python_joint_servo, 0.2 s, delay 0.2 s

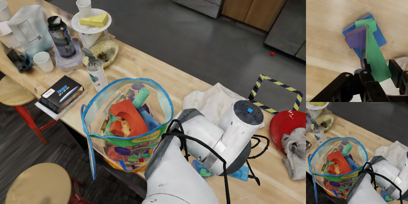R joints -16 -12 3 -138 6 128 -23, 466 -92 148, 5 4 -100, -12 99 4, 32. Camera 147 -10 882, 50 22 -83, 41 -91 0
arm.servo_j([-0.279, -0.215, 0.058, -2.404, 0.103, 2.235, -0.407])
arm.gripper.move(0.032)

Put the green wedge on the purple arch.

arm.servo_j([-0.309, -0.213, 0.087, -2.429, 0.103, 2.275, -0.408])
arm.gripper.move(0.000)
